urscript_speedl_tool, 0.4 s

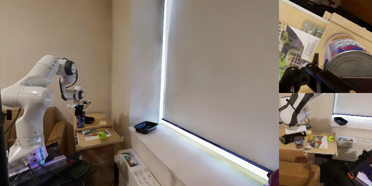R -588 459 1385, 0 100 -3, -79 2 61, 86. Camera 518, 0 12 99, 100 -2 0

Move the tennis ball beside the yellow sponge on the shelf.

speedl(in_tool([0.000, 0.001, -0.001, -0.01, 0.00, 0.00]), a=5)
rq_move(0)
